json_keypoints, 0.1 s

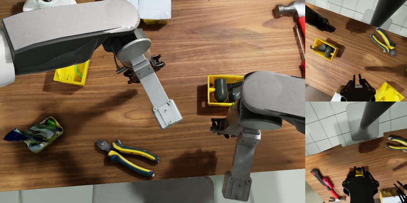R 275 -157 88, 0 0 -100, 17 99 0, 23. L 402 16 78, 6 -14 -99, -47 87 -15, 13. Camera 153 -4 850, 24 1 -97, 2 -100 -1
{"right": {"points": [274.5, -157.3, 207.7, 271.1, -178.3, 87.7, 278.2, -136.4, 87.7]}, "left": {"points": [395.8, 33.2, 196.5, 394.7, 30.8, 75.4, 410.2, 2.0, 80.4]}}

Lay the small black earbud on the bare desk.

{"right": {"points": [264.2, -169.0, 185.4, 263.2, -178.9, 65.4, 266.7, -159.2, 65.4]}, "left": {"points": [392.3, 21.0, 192.1, 391.2, 16.4, 71.1, 407.3, -12.0, 76.6]}}
